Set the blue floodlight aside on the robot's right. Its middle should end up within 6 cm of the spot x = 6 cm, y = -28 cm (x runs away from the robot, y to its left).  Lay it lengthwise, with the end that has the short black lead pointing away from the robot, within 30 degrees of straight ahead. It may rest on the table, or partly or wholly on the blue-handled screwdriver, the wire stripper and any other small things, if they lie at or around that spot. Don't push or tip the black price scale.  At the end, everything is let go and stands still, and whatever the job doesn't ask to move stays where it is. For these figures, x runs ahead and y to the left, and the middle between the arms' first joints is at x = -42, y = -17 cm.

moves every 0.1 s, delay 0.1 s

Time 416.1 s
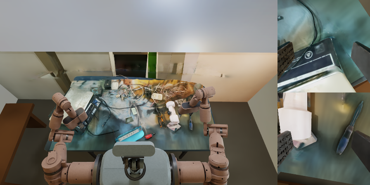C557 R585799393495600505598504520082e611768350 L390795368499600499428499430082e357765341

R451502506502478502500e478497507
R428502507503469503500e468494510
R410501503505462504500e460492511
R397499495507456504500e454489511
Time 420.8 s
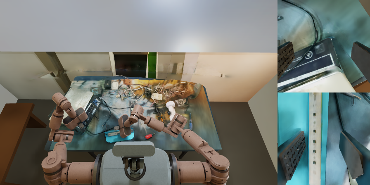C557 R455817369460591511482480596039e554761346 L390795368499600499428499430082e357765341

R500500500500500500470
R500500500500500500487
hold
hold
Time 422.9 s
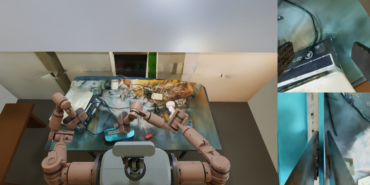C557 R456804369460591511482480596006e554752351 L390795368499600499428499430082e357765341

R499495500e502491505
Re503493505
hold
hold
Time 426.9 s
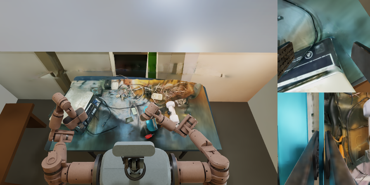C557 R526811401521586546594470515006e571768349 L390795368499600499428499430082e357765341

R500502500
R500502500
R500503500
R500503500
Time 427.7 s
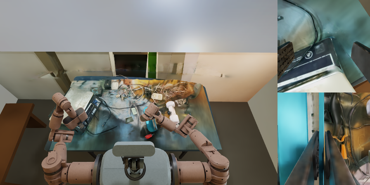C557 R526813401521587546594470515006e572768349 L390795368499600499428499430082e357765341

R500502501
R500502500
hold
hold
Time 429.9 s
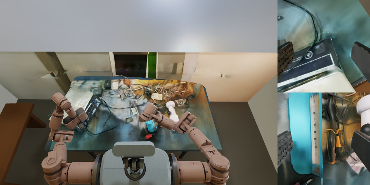C557 R524801394521586546594469515082e568761352 L390795368499600499428499430082e357765341

R498495497e500492505
R499498499e502494504
hold
hold
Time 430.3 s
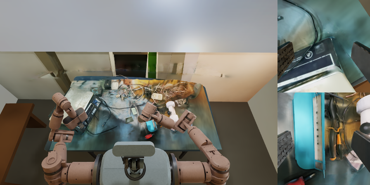C557 R522799393520587545594470515082e567759353 L390795368499600499428499430082e357765341

hold
hold
hold
hold
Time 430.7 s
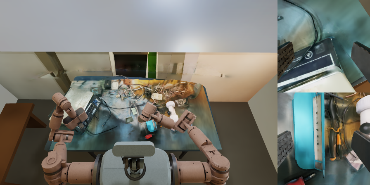C557 R522799393520587546594470515082e567759353 L390795368499600499428499430082e357765341

hold
hold
hold
hold
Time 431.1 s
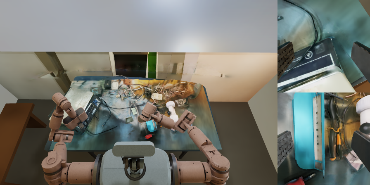C557 R522799393520587546594470515082e567759353 L390795368499600499428499430082e357765341

hold
hold
hold
hold
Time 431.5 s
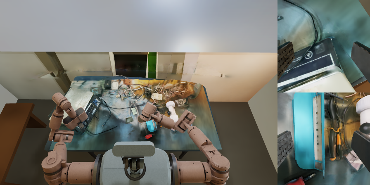C557 R522799393520587546594470515082e567759353 L390795368499600499428499430082e357765341

done
